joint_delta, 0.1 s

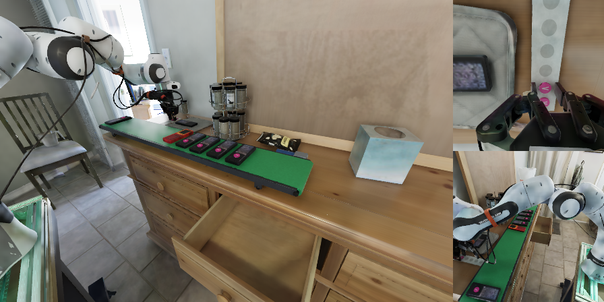R joints 22 56 11 -58 -12 119 20, 711 382 17, 10 3 -99, -24 97 1, 34. Camera 250 -611 335, 59 66 -47, 73 -68 -4

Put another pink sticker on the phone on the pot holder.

R500494500493499500500501
